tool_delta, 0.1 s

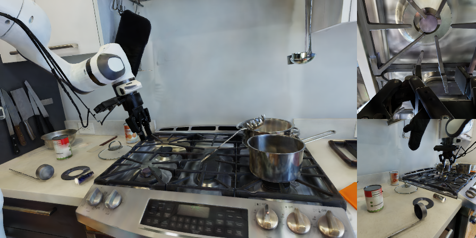R -146 258 773, 26 96 -4, 28 -4 96, 51. Camera 426, -2 25 97, 100 9 0

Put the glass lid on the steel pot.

R540502491495494485499
